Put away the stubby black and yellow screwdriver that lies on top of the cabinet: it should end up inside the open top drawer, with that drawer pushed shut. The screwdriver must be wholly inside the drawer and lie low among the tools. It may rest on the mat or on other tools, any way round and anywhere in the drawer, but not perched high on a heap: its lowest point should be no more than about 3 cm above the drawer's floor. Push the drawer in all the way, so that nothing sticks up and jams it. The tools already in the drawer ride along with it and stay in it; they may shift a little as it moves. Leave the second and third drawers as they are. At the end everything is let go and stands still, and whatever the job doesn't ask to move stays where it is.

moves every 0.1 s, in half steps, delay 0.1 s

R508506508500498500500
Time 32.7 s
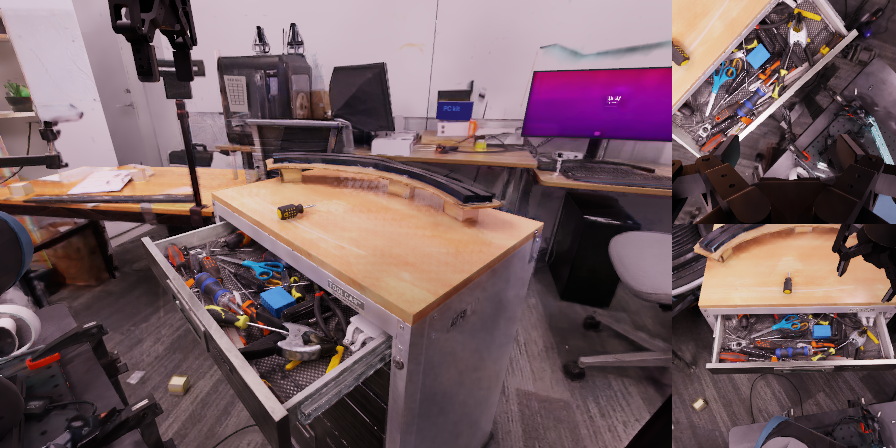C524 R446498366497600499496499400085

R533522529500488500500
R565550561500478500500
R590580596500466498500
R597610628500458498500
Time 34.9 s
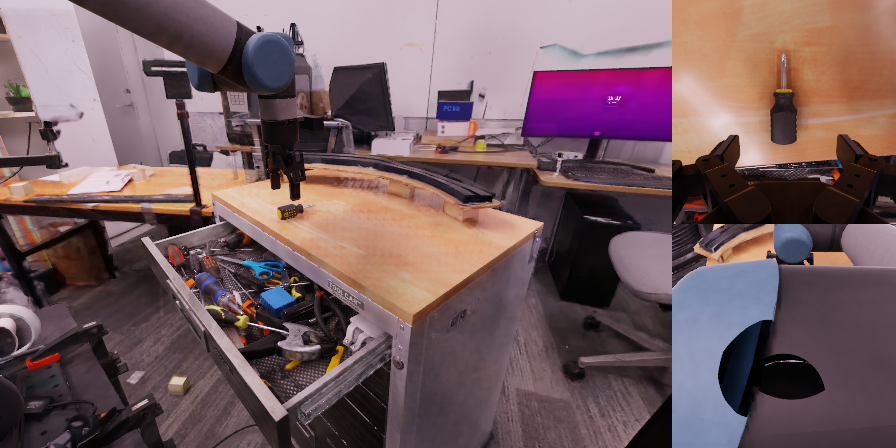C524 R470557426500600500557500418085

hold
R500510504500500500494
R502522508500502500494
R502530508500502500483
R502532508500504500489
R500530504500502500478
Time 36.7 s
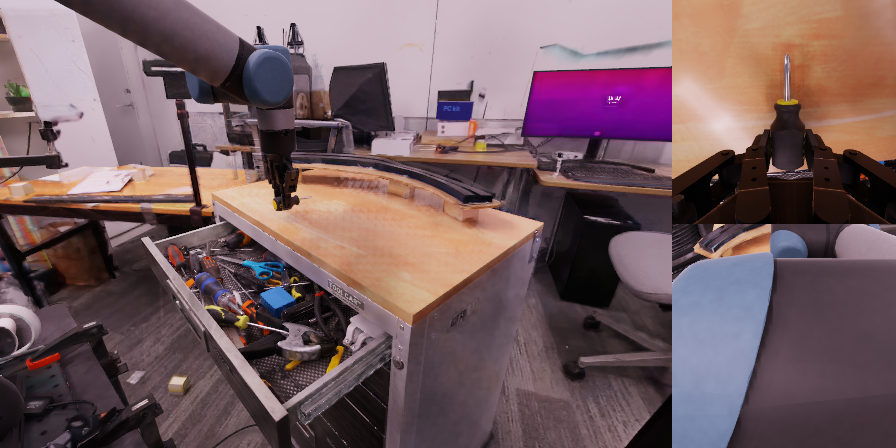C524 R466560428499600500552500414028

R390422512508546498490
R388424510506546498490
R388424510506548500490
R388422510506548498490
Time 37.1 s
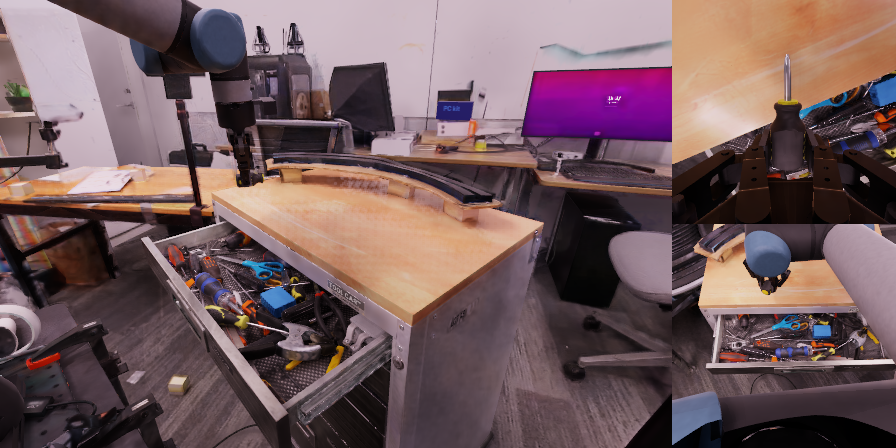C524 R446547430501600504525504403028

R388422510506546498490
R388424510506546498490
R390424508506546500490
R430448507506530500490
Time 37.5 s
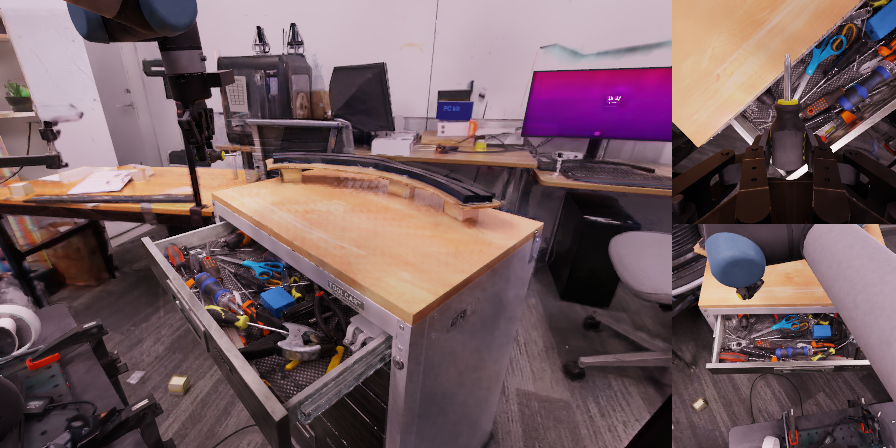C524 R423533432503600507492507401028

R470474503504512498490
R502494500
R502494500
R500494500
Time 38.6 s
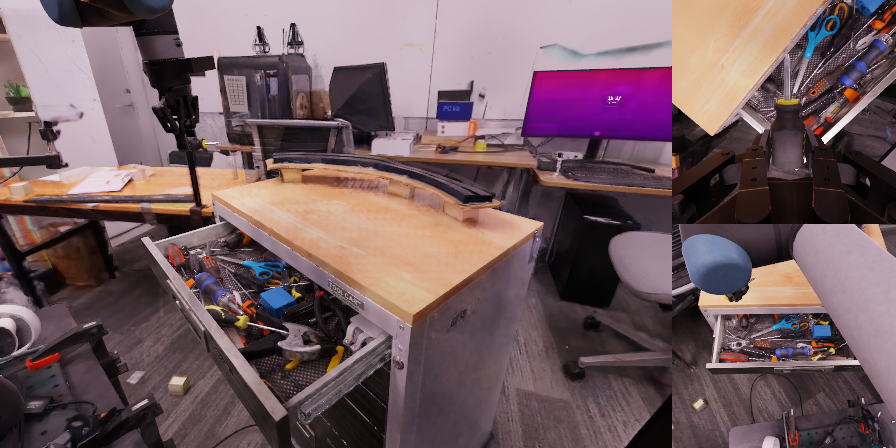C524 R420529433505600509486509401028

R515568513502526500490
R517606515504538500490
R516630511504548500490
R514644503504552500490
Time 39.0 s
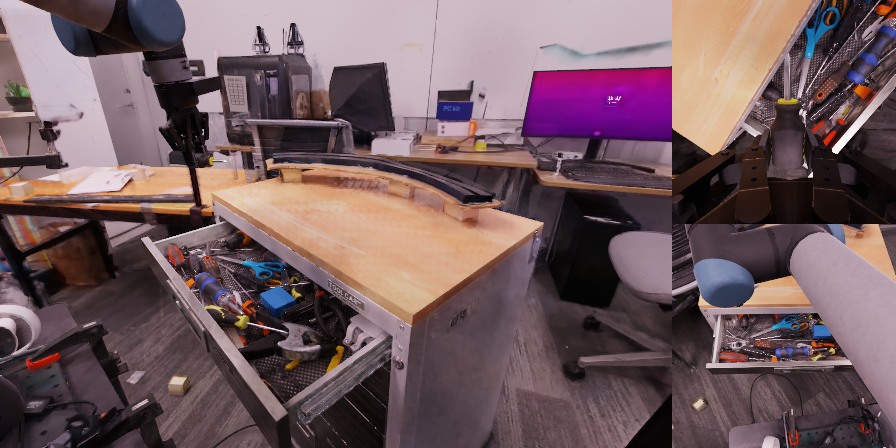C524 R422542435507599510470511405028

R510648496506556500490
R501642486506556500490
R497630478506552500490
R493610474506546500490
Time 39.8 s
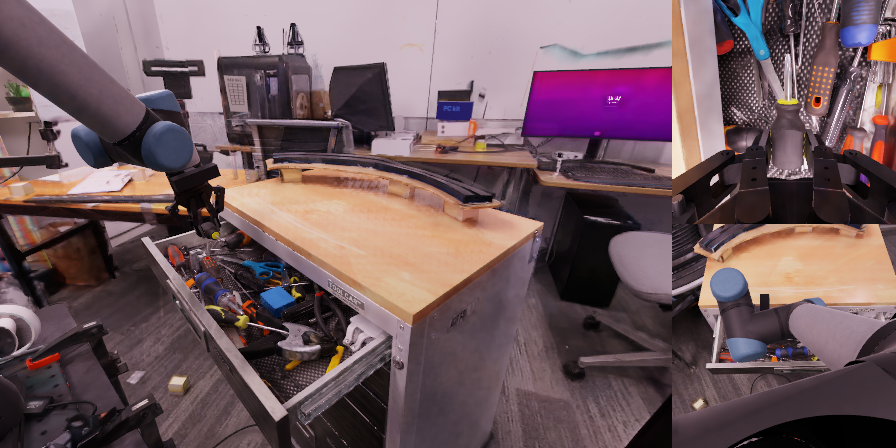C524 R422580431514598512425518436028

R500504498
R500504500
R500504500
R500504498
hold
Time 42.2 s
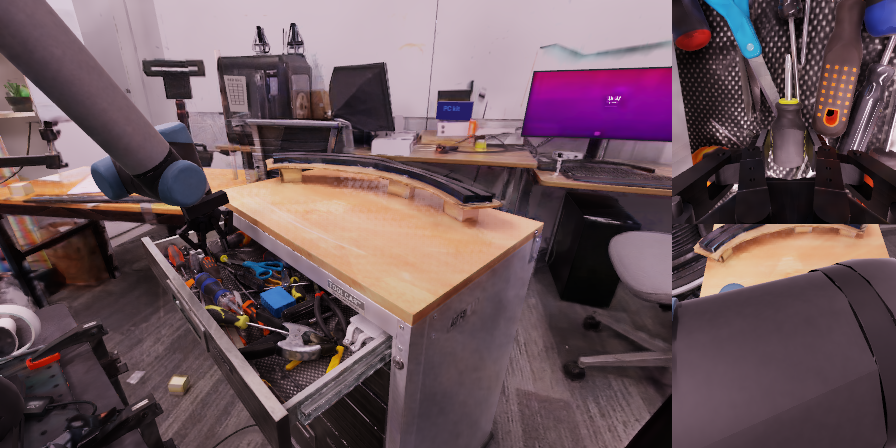C524 R424595433514598511425518436040

R496464496
R490430492
R467410463512500488500
R445416436523500475500
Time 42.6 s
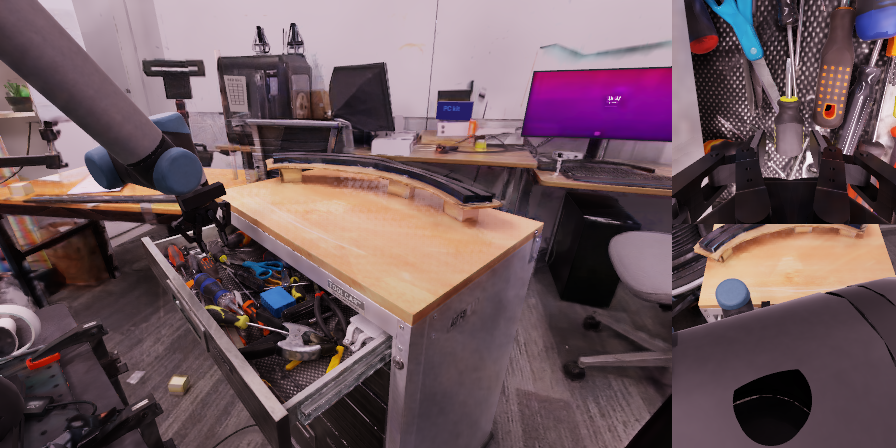C524 R423586431515598512425519436040

R431424415531500465460
R431422415533498463460
R456450446521498477460
R479478477510500490475
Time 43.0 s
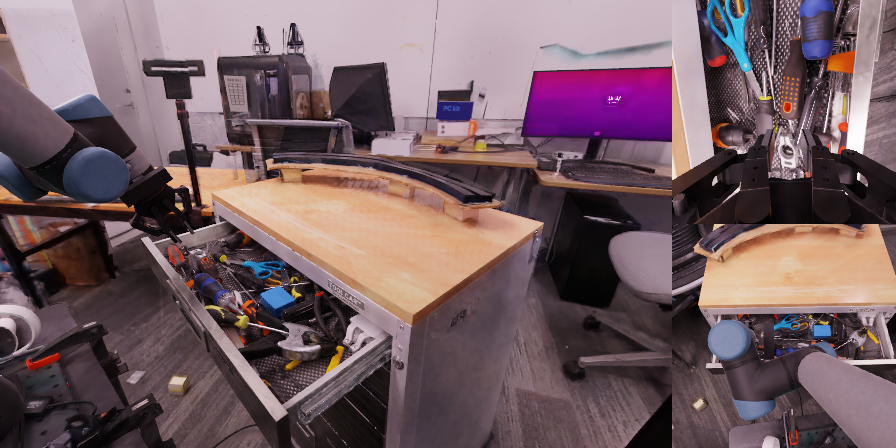C524 R411573416534589530433545442011

R500498502500500500489
hold
hold
hold
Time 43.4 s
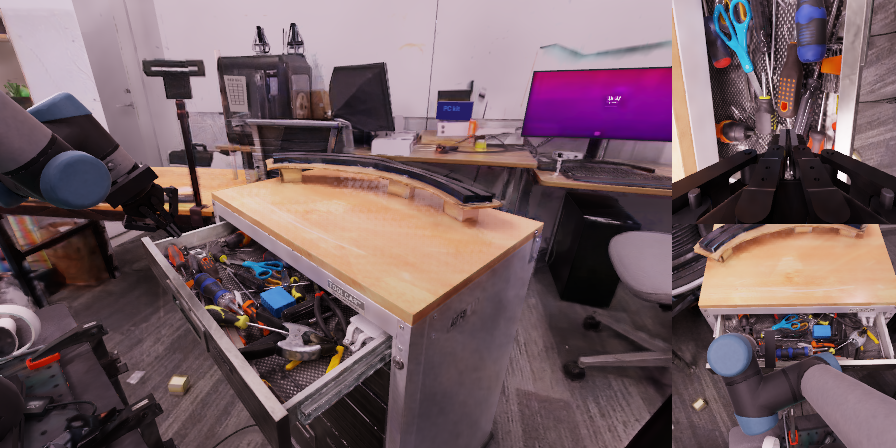C524 R411573416534589529432545442001

hold
R492502492502500498499
R485506483
R487506484
R487508484504500496499
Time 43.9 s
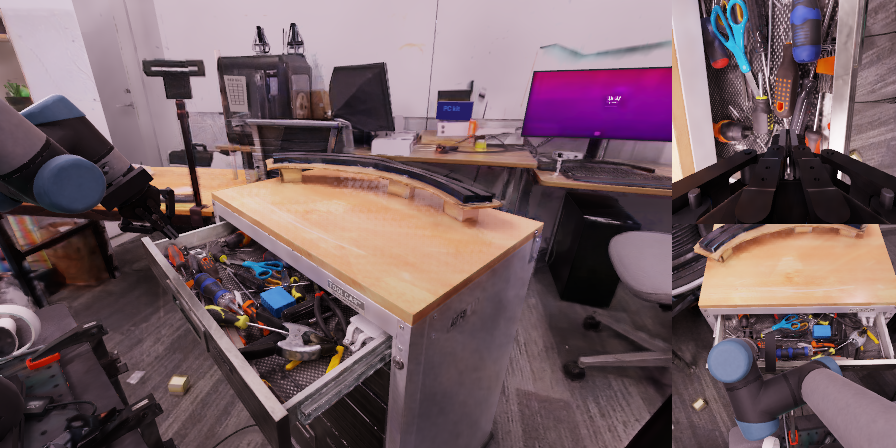C524 R409574414535589530433546442001

R485508483504500496499
R485508485
R487508484502500498499
R485510483504500496499
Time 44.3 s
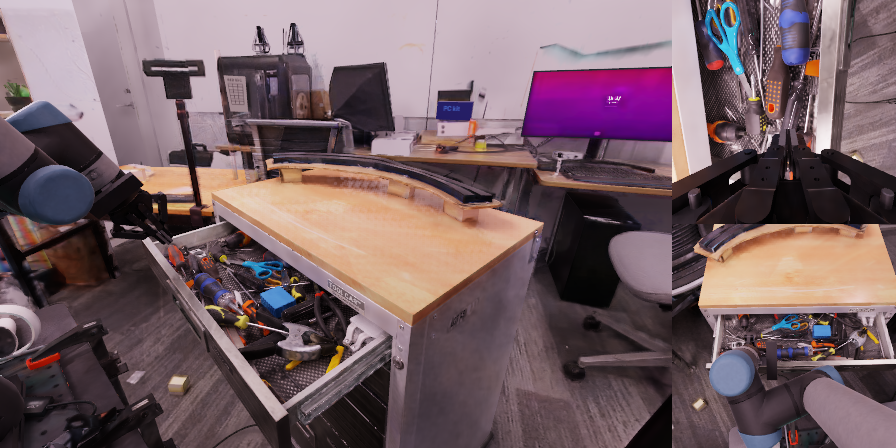C524 R407575411537587532434549443001

R487508482
R487508484502500496499
R485510483
R485510485502500498499
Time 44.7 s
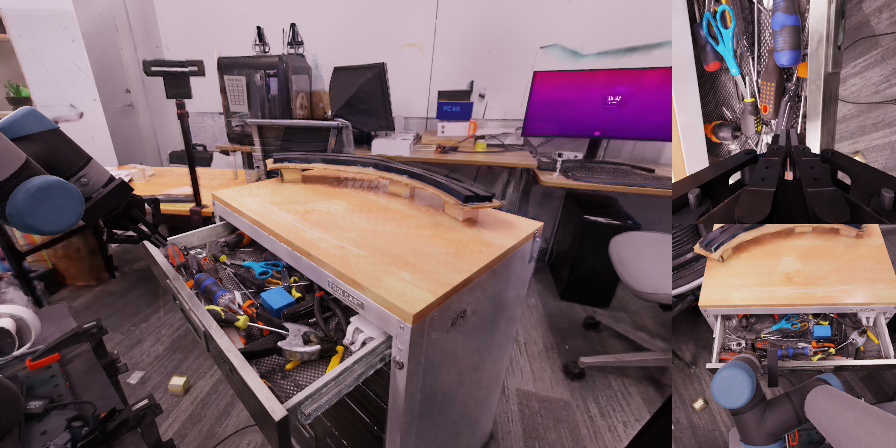C524 R405576409539586533435551444001

R487510482502500498499
R485510481504500496499
R487510482
R485510485502500496499
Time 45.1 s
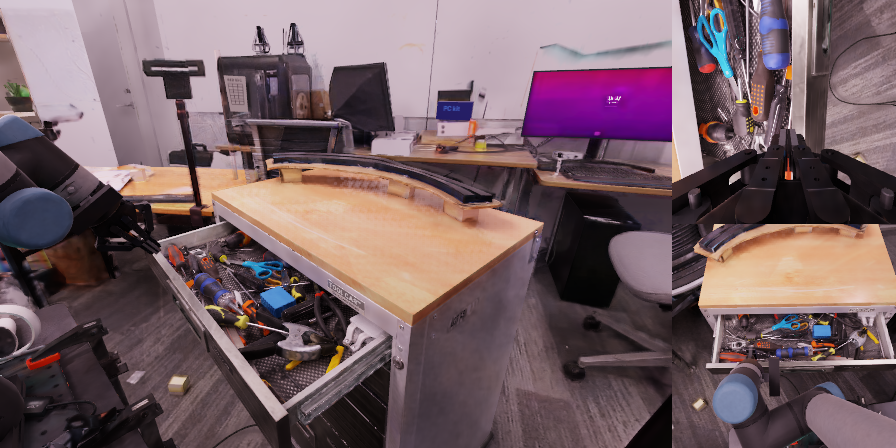C524 R402578406541584535436554445001

R485512483502500496499
R487512484
R489514484502500498499
R489518484504500498499
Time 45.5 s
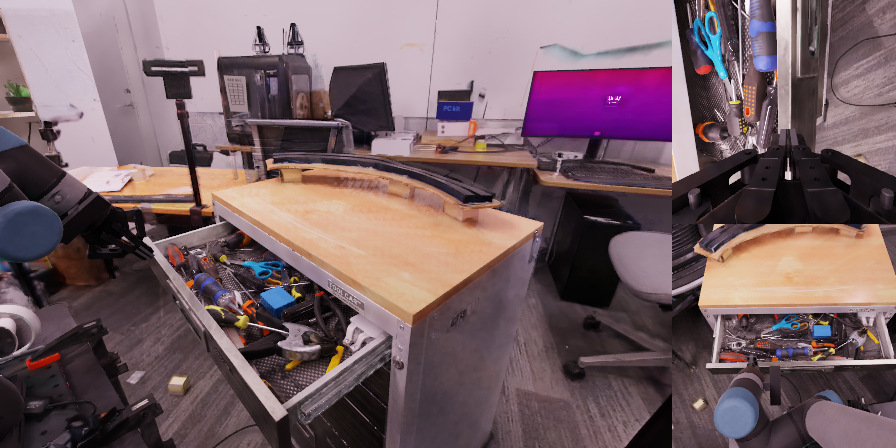C524 R400580403543583536437556446001

R489516486
R494520490502500496499
R494524492502500496499
R496534492
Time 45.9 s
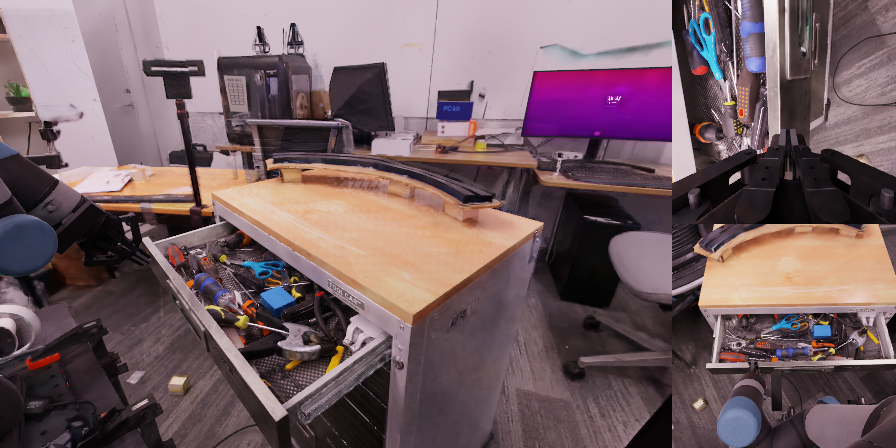C524 R399583401544581538438558447001

R498534498
R500522500
R506516506
R514512511
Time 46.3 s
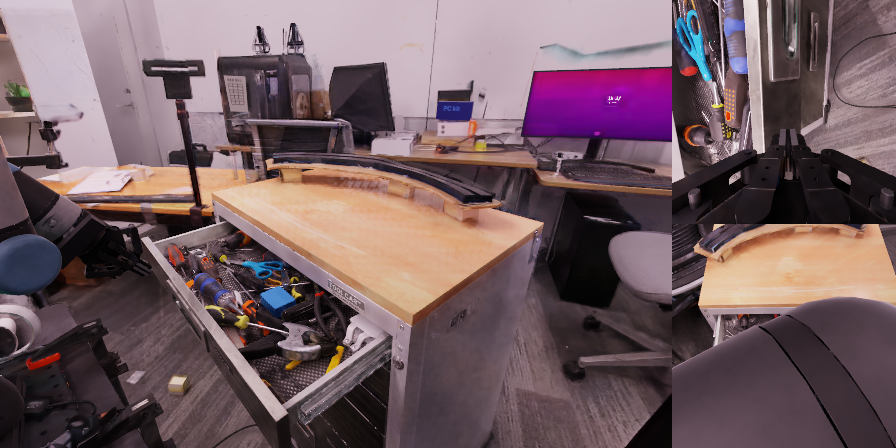C524 R399587401545581538438559448001

R517512513
R514506509
R510500510
R512500510
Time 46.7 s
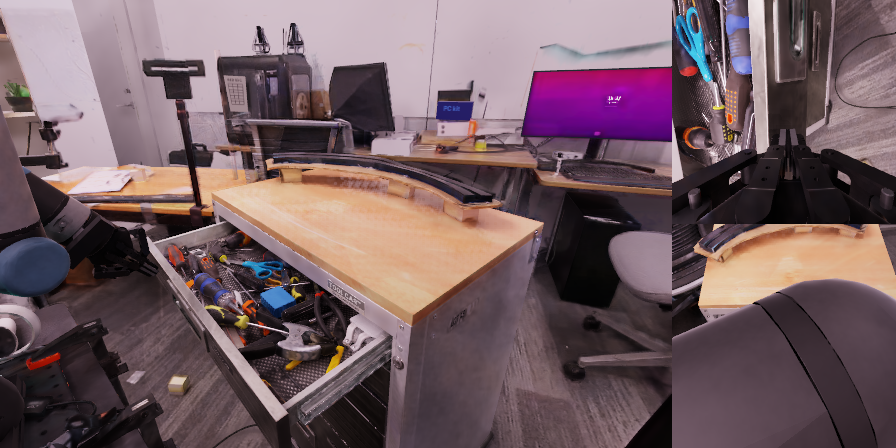C524 R401589403545581538438559448001

R514500511
R519500515
R523500519
R527500521
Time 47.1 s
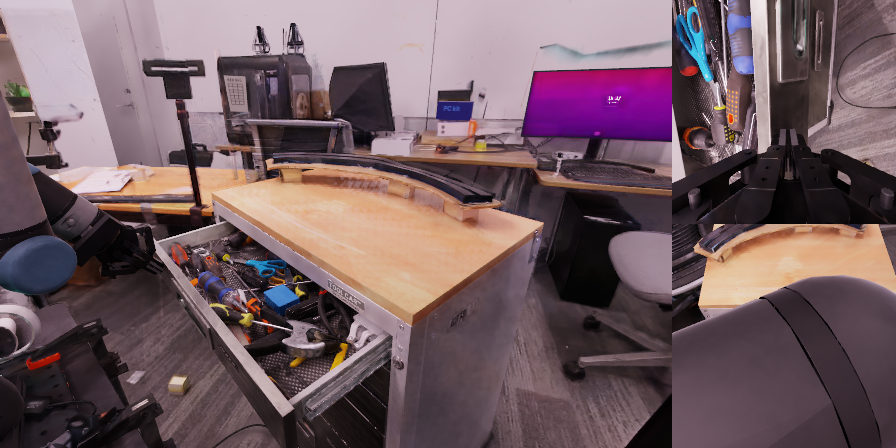C524 R403589405545581538438559448001

R529500523
R527500523
R527502523
R527502521
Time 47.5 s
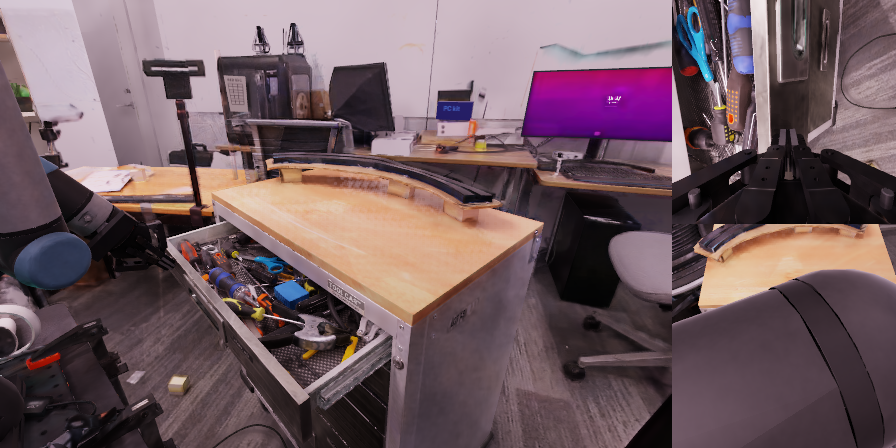C524 R408589409545581538438559448001

R529502523
R527500521
R527500523
R527500521
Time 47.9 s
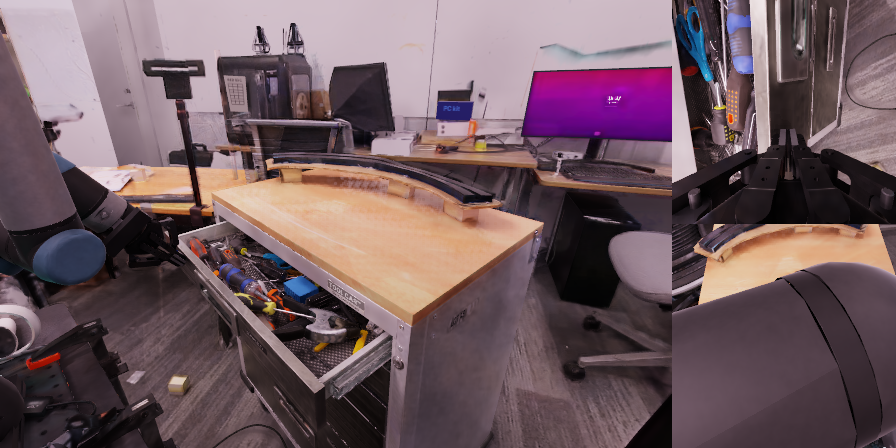C524 R413589413545581538438559448001

R529500523
R529502523
R529502523
R527502523
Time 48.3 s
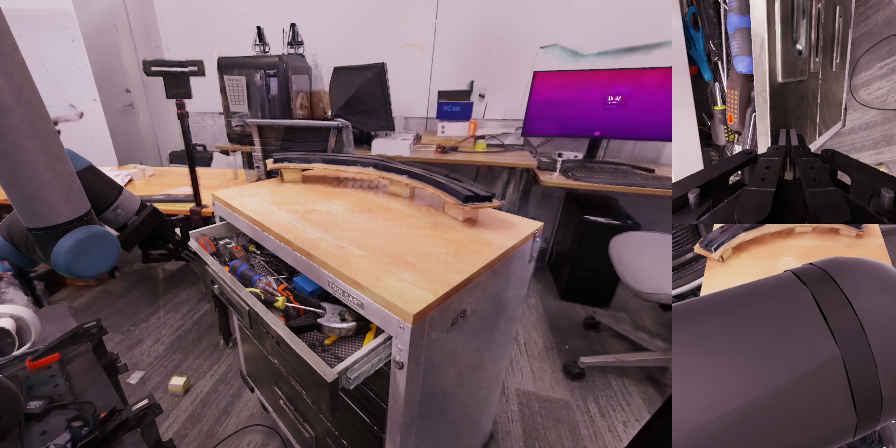C524 R417589416545581538438559448001

R527500521
R527500521
R529500521
R529502523
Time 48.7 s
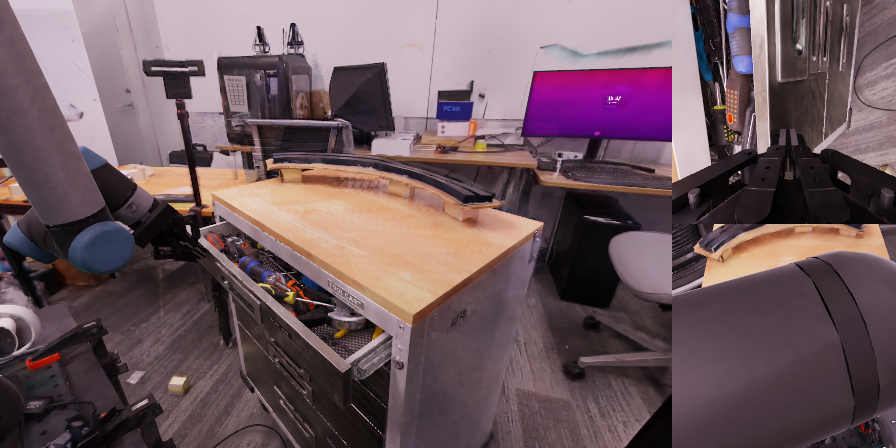C524 R421589420545581538438559448001

R529502523
R527502521
R529500521
R529500521
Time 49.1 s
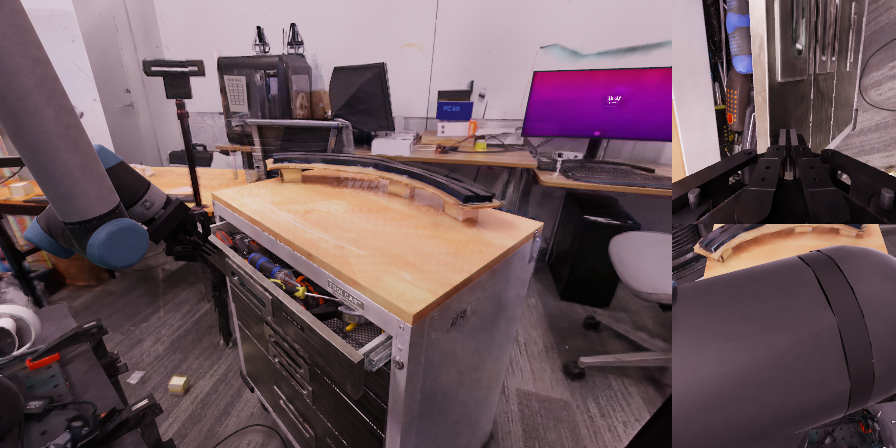C524 R426589424545581539438559448001

R529502523
R527502521
R519502513
R518500511
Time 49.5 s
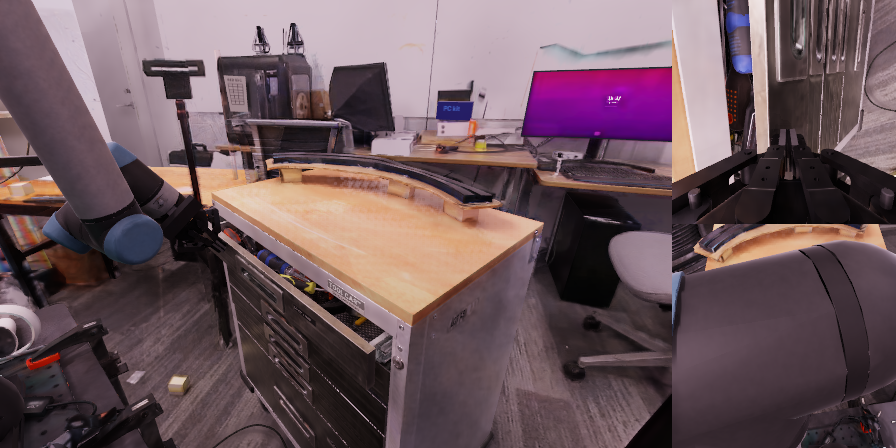C524 R430589428545581539438559448001

R518502511
R523502515
R519502515
R519500513
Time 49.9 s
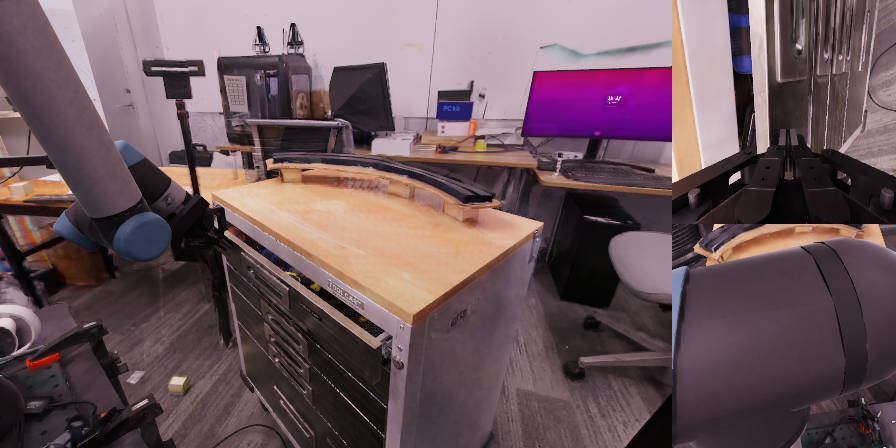C524 R432589430545581539438559448001

R516502511
R514502507
R512502508
R512500508
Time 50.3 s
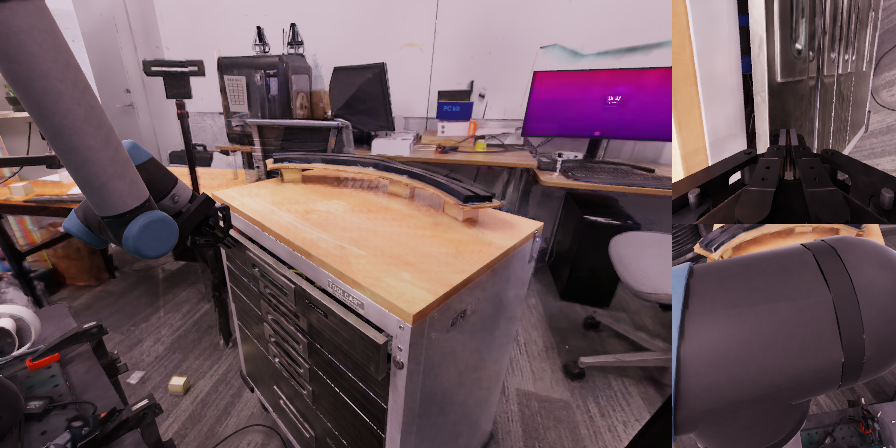C524 R435589432545581539438559448001

R512500508
R512500508
R512502508
R512502508
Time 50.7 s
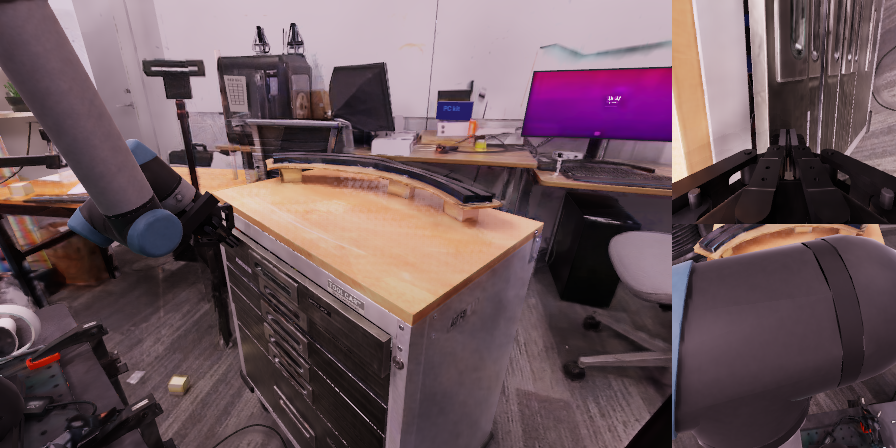C524 R436589433544581538438559448001

R510502506
R508500506
R508500504
R508500504
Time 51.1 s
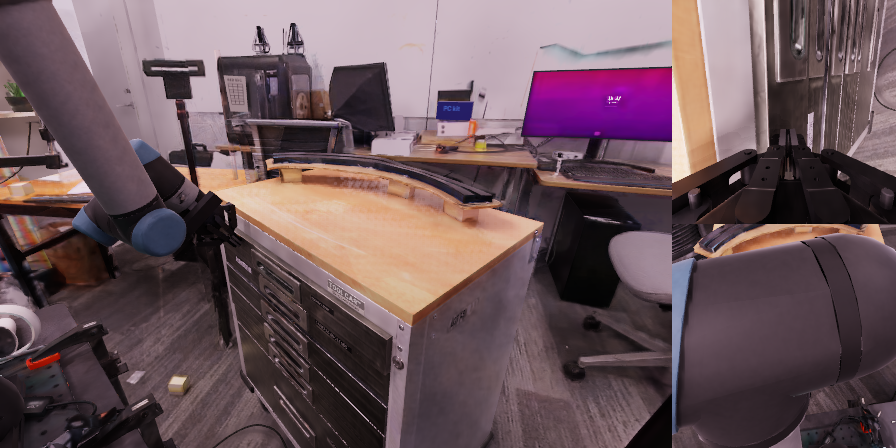C524 R437589434545581538438559448001

R508500504
R508500506
R508500506
R510500506
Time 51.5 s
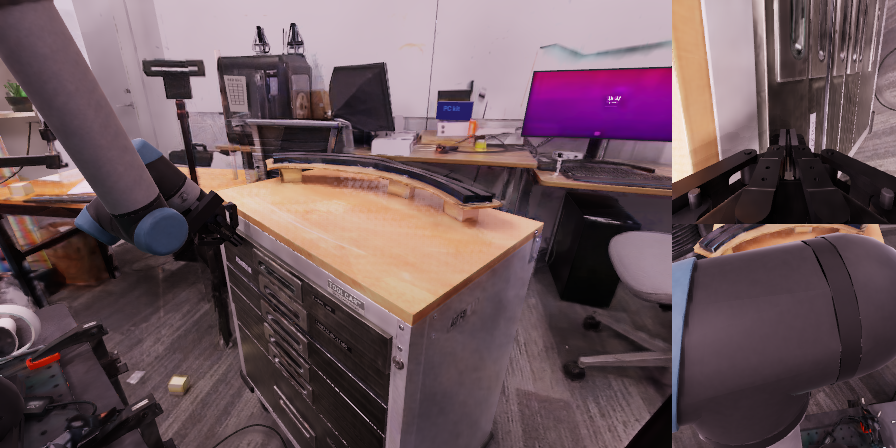C524 R438589435545581538438559447001

R508500504
R508500504
R508500504
R510500506
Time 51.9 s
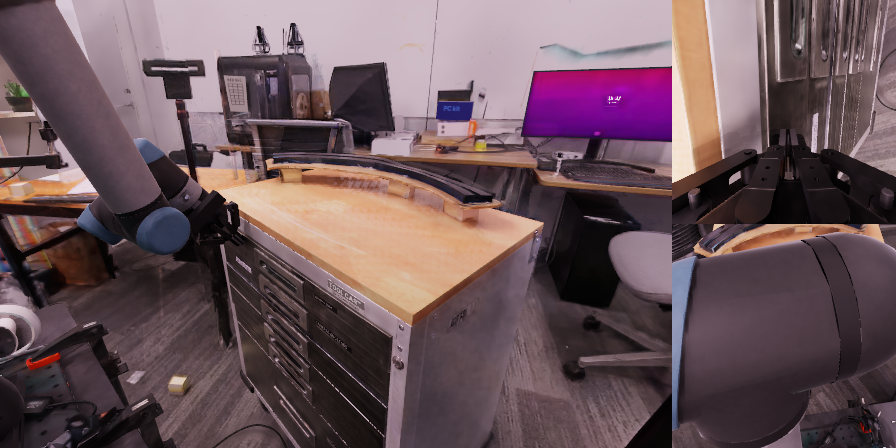C524 R439589435544581538438559447001

R508502504
R506502502
R504500500
hold
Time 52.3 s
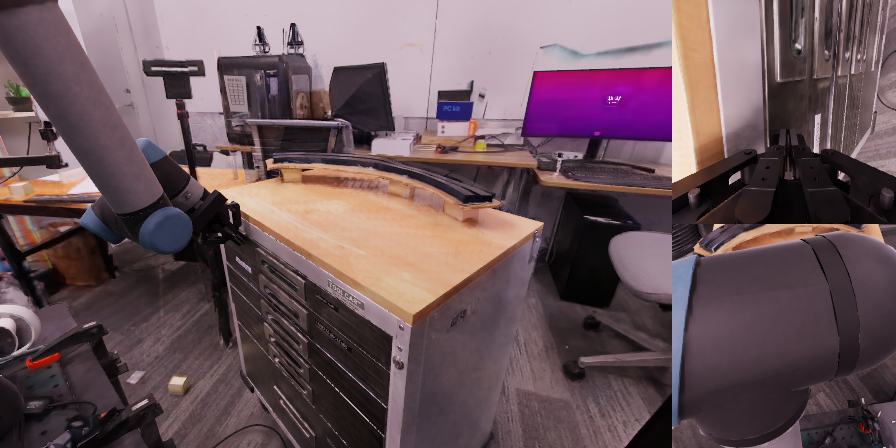C524 R439589436545581538438559448001

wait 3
R490488488500500500514
R475476477500500500512
R450452458500500500540
R436438447500500500540
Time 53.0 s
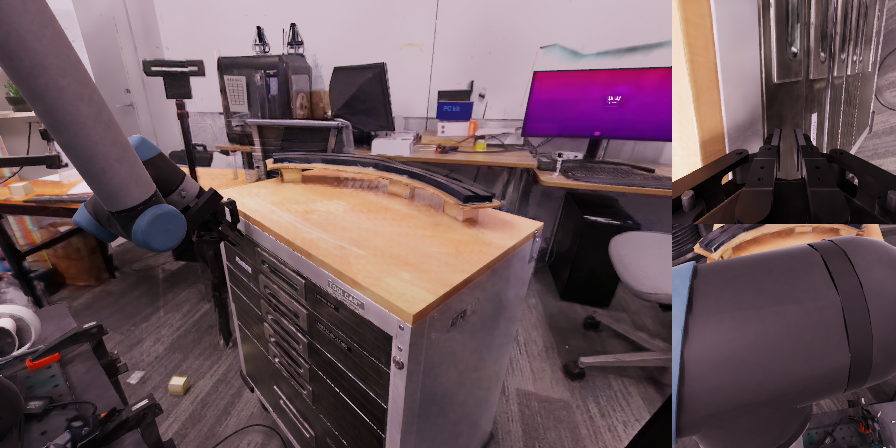C524 R437586433544581538438559448013

R434434445500500500540
R442440452500500500540
R459458468500500500540
R469470477500500500536
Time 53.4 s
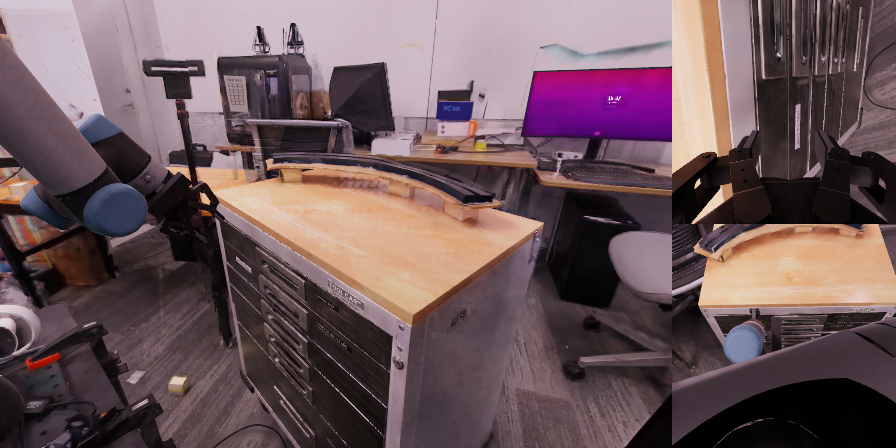C524 R426574423545581538438559448061

R484488489500500500524
R490496494500498500513
R496502498
R496502498
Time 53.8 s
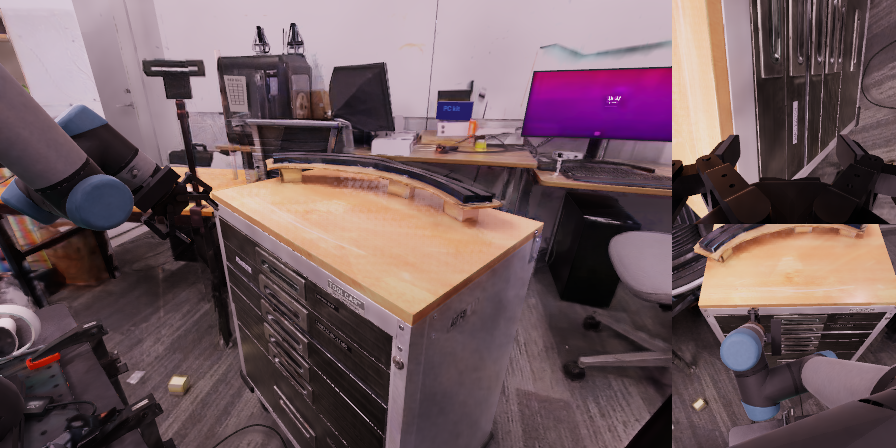C524 R424573422545581539439559448085

R496502498
R496502498
hold
hold
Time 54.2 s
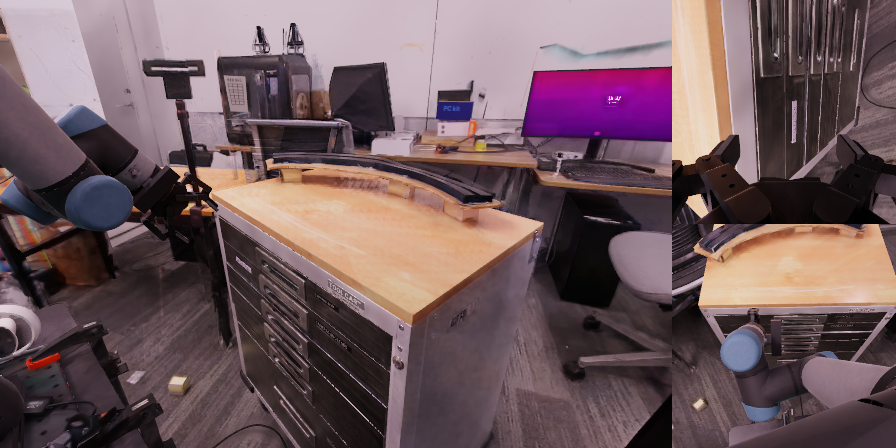C524 R424573422545581539439559447085

hold
hold
hold
hold
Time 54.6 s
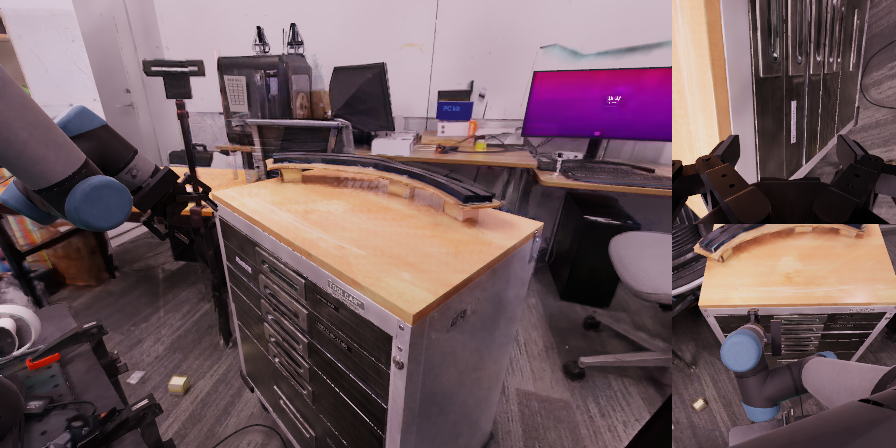C524 R424573422544581539439559447085

hold
hold
hold
hold
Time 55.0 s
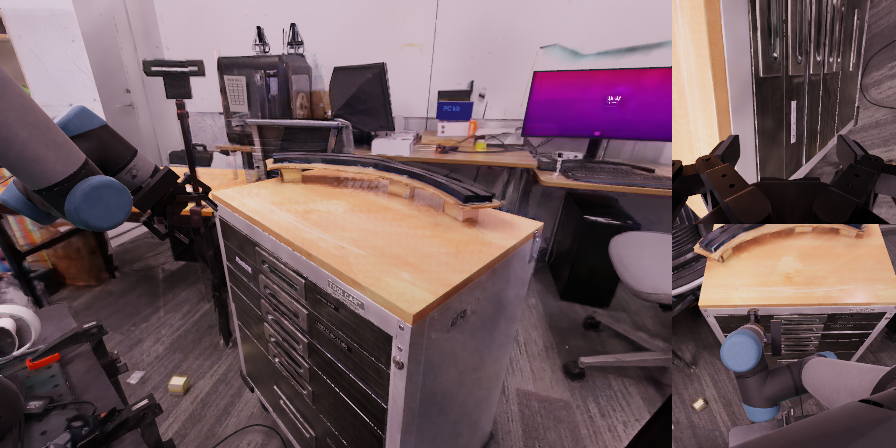C524 R424573422544581539439559447085

hold
hold
hold
hold
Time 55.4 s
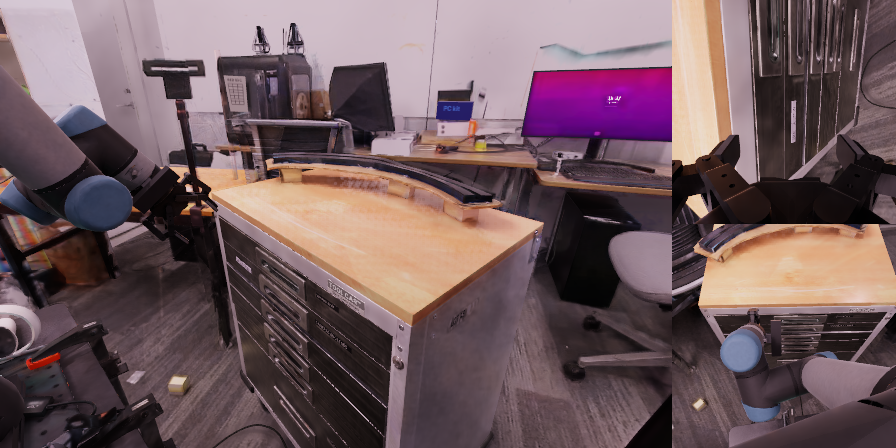C524 R424573422544581539439559447085

done
